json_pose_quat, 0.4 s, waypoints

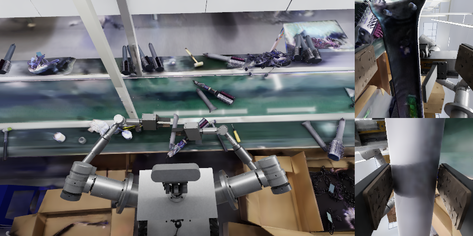R 350 2 178, 12 95 -28, -15 -26 -96, 41. L 413 44 189, -2 -100 -8, 0 -8 100, 73. Camera -130 -6 1287, 46 -1 -89, -3 -100 -1
{"right": {"position": [0.350, 0.002, 0.178], "rotation": [0.602, -0.793, 0.094, -0.004], "gripper": 0.041}, "left": {"position": [0.413, 0.044, 0.189], "rotation": [0.677, 0.736, -0.006, -0.007], "gripper": 0.073}}

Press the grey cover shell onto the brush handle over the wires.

{"right": {"position": [0.345, -0.006, 0.160], "rotation": [0.491, -0.855, 0.169, -0.021], "gripper": 0.034}, "left": {"position": [0.408, 0.060, 0.175], "rotation": [0.647, 0.762, -0.016, -0.013], "gripper": 0.074}}
